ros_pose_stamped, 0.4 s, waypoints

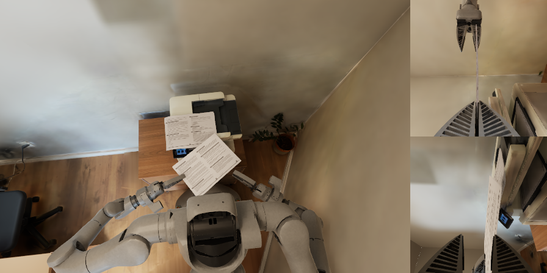R 208 -146 404, 64 77 -1, 0 -2 -100, 44. L 228 120 374, 38 -93 -1, -1 1 -100, 1. Camera -5 8 1465, 38 -2 -93, -10 -100 -2
right_pose: {position: {x: 0.2080, y: -0.1463, z: 0.4043}, orientation: {x: -0.670, y: 0.237, z: -0.243, w: 0.660}}
right_gripper: {position: 0.0443}
left_pose: {position: {x: 0.2283, y: 0.1205, z: 0.3741}, orientation: {x: -0.139, y: 0.696, z: -0.692, w: 0.135}}
left_gripper: {position: 0.0011}

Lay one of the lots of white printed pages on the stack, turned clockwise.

right_pose: {position: {x: 0.2333, y: -0.1179, z: 0.3755}, orientation: {x: -0.665, y: 0.237, z: -0.237, w: 0.667}}
right_gripper: {position: 0.0463}
left_pose: {position: {x: 0.2372, y: 0.1247, z: 0.3769}, orientation: {x: -0.138, y: 0.694, z: -0.693, w: 0.136}}
left_gripper: {position: 0.0000}
